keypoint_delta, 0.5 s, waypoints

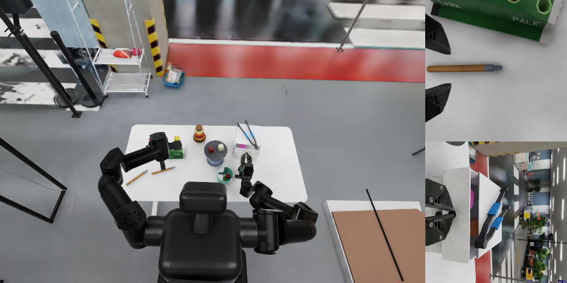R 238 1200 699, 13 21 97, 99 0 -13, 6. L -289 1262 651, -8 100 -3, 33 0 -94, 45. Camera 1339, 2 83 55, 100 -2 0

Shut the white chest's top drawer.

R505499525506499500497499501 L500500500502500496499500504
